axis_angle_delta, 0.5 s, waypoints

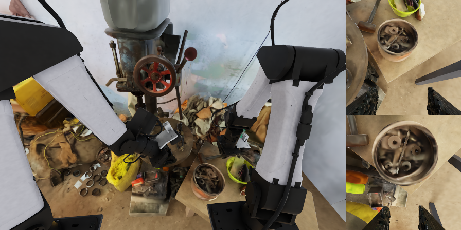R 274 -316 362, 2 -6 -100, -100 -7 -2, 27. L 215 -52 469, 13 -69 -71, -93 -34 16, 46. Camera -63 -8 915, 75 -11 -65, -9 -99 6

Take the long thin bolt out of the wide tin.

right position: 0.5 -0.5 -13.9; rotation: 0.23 0.12 -0.97 16.3; gripper: 2.7
left position: 2.4 -7.7 -8.3; rotation: -0.72 -0.44 -0.53 23.5; gripper: 4.5
